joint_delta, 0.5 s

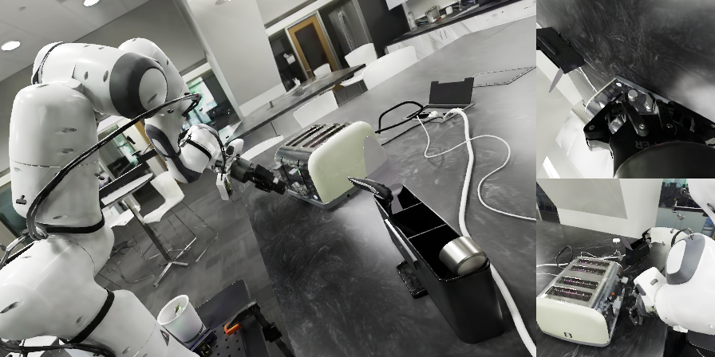R joints -11 39 68 -124 -81 96 83, 453 302 90, 51 -49 -71, -8 79 -61, 45. Camera 311 -536 407, 13 94 -30, 84 -27 -47

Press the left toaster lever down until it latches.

R344504656548660614435456
